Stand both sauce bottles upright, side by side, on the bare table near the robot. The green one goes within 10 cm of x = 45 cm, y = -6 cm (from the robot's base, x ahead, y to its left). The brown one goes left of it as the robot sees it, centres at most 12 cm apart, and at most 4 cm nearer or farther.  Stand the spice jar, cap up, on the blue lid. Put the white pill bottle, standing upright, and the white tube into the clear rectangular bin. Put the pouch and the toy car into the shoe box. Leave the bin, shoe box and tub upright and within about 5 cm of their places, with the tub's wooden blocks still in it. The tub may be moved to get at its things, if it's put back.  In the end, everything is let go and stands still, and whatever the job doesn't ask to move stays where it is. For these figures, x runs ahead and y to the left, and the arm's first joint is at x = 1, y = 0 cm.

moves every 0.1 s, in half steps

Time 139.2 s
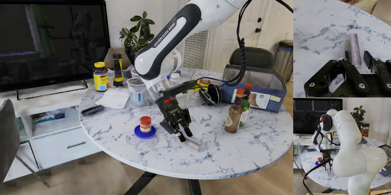C528 R536613380548570447425500433037e576485362

R500508504
R501506503500500500463
R500502500500500500463
R500500500500500500465
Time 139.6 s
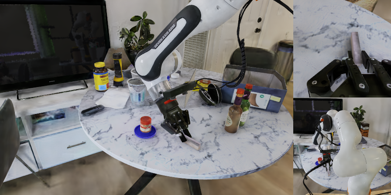C528 R536614380547571447425500433025e576486362

R500500500500500500475
R500498500500500500484
R500498500500500500485
R500498500500500500485
R500498500500500500485
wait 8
R498484499
R498468499
R496424502502500504490
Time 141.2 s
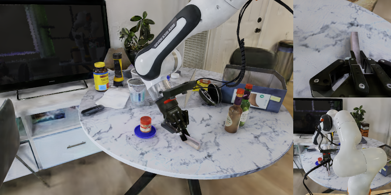C528 R535613381547571448425500433015e576484362

R495380504506500506490
R492336509512498514490
R494306510520496521490
R496294514526496527490
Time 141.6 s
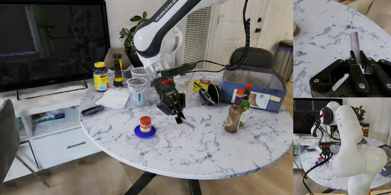C528 R529594386541578453426499433015e580471359

R499296518529496529490
R492320540533494534490
R486346562537494536490
R477394596537494539490
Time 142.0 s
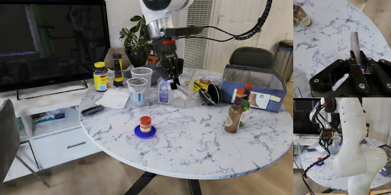C528 R523566396526592470428498430015e591452351

R469432621536494538490
R462472641534494537490
R455496653533494534490
R448508660532494533490
